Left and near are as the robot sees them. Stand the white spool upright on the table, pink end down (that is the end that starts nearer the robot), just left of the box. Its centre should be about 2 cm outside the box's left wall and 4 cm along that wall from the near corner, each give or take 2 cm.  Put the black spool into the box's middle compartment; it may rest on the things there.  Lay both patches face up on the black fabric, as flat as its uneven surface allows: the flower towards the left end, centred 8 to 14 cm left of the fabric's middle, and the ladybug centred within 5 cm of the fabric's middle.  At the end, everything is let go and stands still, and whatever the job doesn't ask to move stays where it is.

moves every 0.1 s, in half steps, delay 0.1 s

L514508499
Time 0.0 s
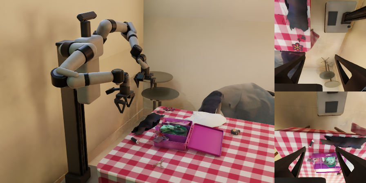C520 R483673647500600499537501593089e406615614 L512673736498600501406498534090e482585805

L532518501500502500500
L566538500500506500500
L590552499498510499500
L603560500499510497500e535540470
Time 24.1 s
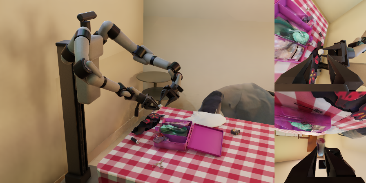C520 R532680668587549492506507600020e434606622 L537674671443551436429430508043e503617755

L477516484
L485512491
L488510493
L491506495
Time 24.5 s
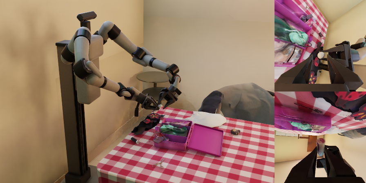C520 R532680668587549492506507600020e434606622 L534677668443551436429430508043e502619754

L493504496
L494502499
L496504500
L494504499
L496504500
L496504500
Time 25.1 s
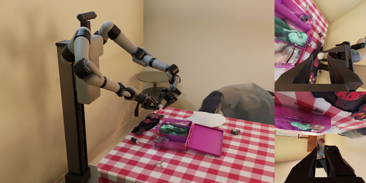C520 R532680668587549492506507600020e434606622 L533677668443551436429430508043e502619754

hold
L498500499500500500495
L498500499500500500495
L500500500500500500490
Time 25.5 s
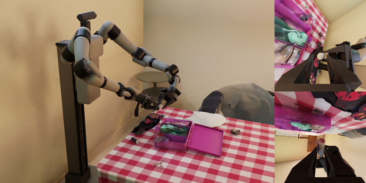C520 R532680668587549492506507600020e434606622 L533677668442551436429430508039e502619754

L500500500500500500490
L500500500500500500490
L500500500500500500490
L500500500500500500490
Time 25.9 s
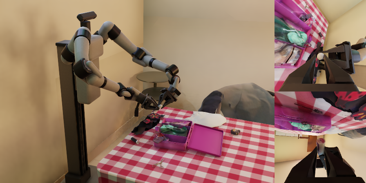C520 R532680668587549491506507600020e434606622 L533677668442551436429430508023e502620754

L501502503500500500490
L502500501500500500495
L500500500500500500495
L500500500500500500495
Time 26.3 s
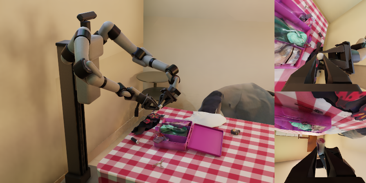C520 R532680668587549491506507600020e434606622 L533677667442551436429430508020e502620754

L502500501500500500505
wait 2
R500500500500500500526
R500500500500500500526
R500500500500500500516
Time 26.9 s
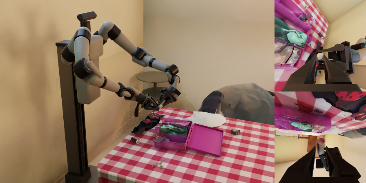C520 R532680668587549491506507600037e434606622 L533677667442551436429430508020e502620754

hold
hold
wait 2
R493492500
R485484502
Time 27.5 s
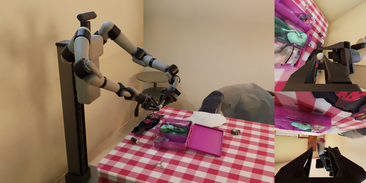C520 R532679668587549491506507600045e433605621 L533677668442551436429430508020e502620754

R465474495501502503500
R452470487501506505500
R450486460508520514500 L507502504500498493500
R451506435513532524500 L514504508500496484500
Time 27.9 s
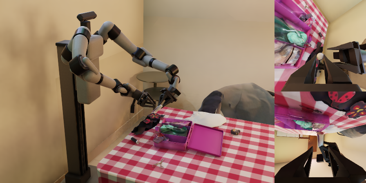C520 R525674668585552490509504600045e429600620 L533677667443551436429430508020e502620755

R450522420516540531500 L530510520502492466500
R452524414518542532500 L545518537506488452500
R451526419520540533500 L552524546507484446500
R447528418520540533500 L550524545507484446500
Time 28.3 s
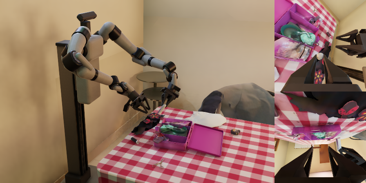C520 R515679653566571478536495593045e422595618 L540678671463566434412453503020e501622763

R450526418520540533500 L547524543506486448500
R450526418519540535500 L547526543507486446500
R449526415517540534500 L536534536507488458500
R447528418517540534500 L524542529504492470500
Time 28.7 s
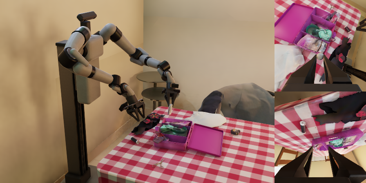C520 R505684637540588474563494577045e418591617 L550681678498576435401490492020e498625774

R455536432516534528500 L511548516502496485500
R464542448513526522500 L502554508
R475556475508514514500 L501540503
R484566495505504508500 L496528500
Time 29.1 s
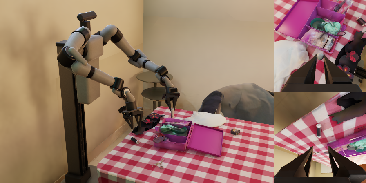C520 R498690623519595476580500561045e417590616 L553690681507577436401500489020e495628776

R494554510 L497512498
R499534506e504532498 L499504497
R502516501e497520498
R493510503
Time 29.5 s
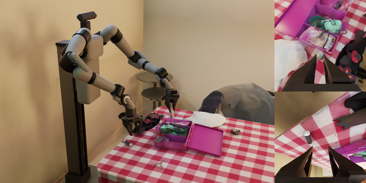C520 R498698623517596477580500560045e419596616 L553692681507576436401500489020e495629776

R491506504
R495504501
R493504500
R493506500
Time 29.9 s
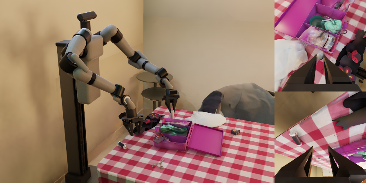C520 R498699624517596478580499560045e419597616 L553692681507576436401500489020e495629776

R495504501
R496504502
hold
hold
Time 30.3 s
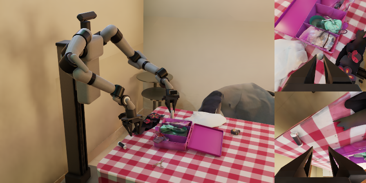C520 R497699623517596478580500560045e418597616 L553692681507576436401500489020e495629776

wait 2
R489498491 L498502499
R480498483 L498504499
R454496456 L498508499
R433496440 L499514497
R427500432 L496516495
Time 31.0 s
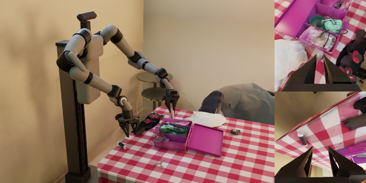C520 R491699619517596478580500560045e415594616 L553693681507576436401500489020e495630775

R435502437 L493512496
R464502466 L497508498
R484504488 L500506500
hold
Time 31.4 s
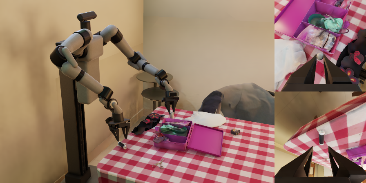C520 R480699609516596477580501560045e409589616 L553695680507576436401500489020e495631774

hold
hold
hold
hold
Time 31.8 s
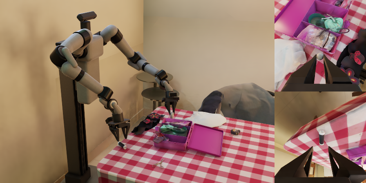C520 R480699609516596478580500560045e409589616 L553695680507577436401500489020e495631774

hold
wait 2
R501504498
R501508498
R500512500 L500502500
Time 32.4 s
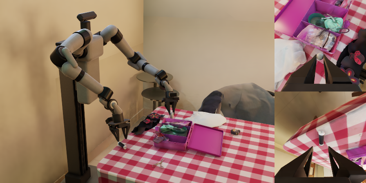C520 R480700609516596478580500560045e409589616 L553695680507577436401500489020e494631774

R502510501
R503510499
R504510498498500499500
R504508498 L500502500
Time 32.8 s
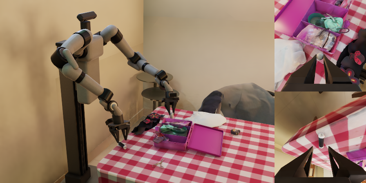C520 R480702610516596478580501561045e410591616 L552696680507576436401500489020e494631774

R505506499
R504508498 L500502500
R502510497 L500502500
R504508498 L500504500
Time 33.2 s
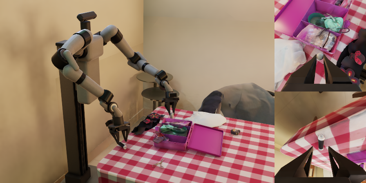C520 R480704610516596478579501561045e410592615 L553696680507576436401500489020e494631774

R504508498
R505508496 L498502499
R505508496 L500502500
R505506496
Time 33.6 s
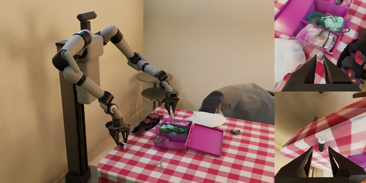C520 R480706610516596478579501561045e411593615 L553696680507576436401500489020e494631774

R505506496 L500504500
R505506496
R505508496 L500502500
R505508496 L500502500
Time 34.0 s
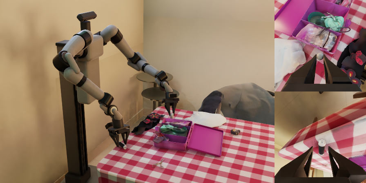C520 R480708611515596478579501561045e412595615 L553697680507577436401500489020e494631774

R505506496 L500504500
R508502495
R508500495 L500504500
R500500500500500500500 L500500500
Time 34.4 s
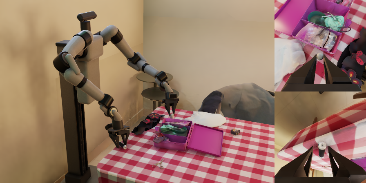C520 R479710611515596478579501561045e412596615 L553697680507577436401500489020e494632774

hold
R500498500
R500496500
R501494498
R501494498
R502494497
R502494497
R502494497
R502494497
R502496497
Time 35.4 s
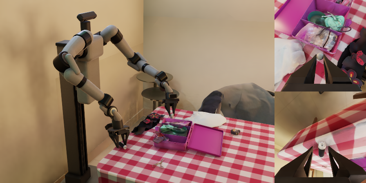C520 R479709611515596479579501561045e412596615 L553697680507577436401500489020e494632774

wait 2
L500504500
L500506500
L500506500
L500508500
L502510501
L500500500
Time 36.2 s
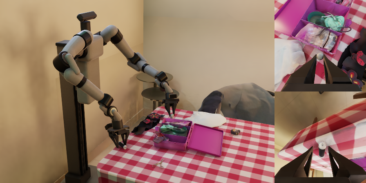C520 R479709611515596478579501561045e412595615 L553698680507576436401500489020e494632773

L500500500
hold
hold
R504500498500500500495 L500500500500500500523
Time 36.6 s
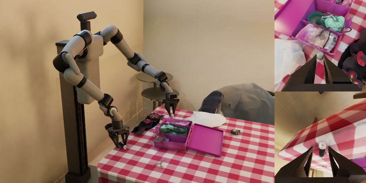C520 R479709611515596478579501561045e412595615 L553698679507576436401500489021e494632773

R507500497500500500495 L500500500500500500523
R510498495500500500490 L501494503500500500514
R513498494500500500490 L500486504
R507500497500500500490 L499470509
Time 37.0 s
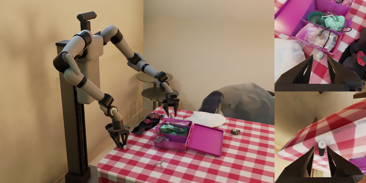C520 R480709610515596478579501561034e412596615 L553698680507576436401500489042e494632774

R503502499500500500490 L500456512
R503502499500500500490 L498448529
R503500499500500500490 L491448541
R503500499500500500490 L482454571
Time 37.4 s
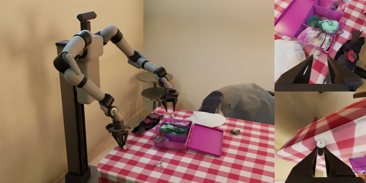C520 R481709610516596478579501561019e412596615 L550690682505576435400498490042e494628779

R501500498500500500491 L478456594
R501500498500500500495 L478464597
R501500498500500500495 L479478588
R500500500500500500495 L486484557
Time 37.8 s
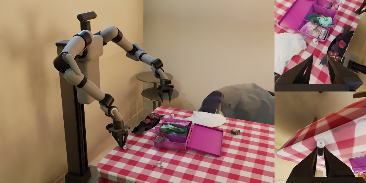C520 R481709610516596478579501561018e412596615 L544681699506577436401499490042e490620794

R500500500500500500505 L494486534
L498492511
L502494501
L504494500
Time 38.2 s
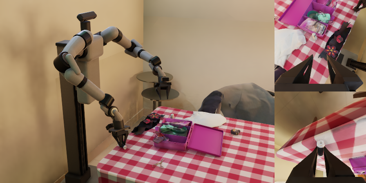C520 R481709610516596478579501561018e412596615 L542679705506577437401499490042e487615800

L505494499
L504494498
L503496499
hold
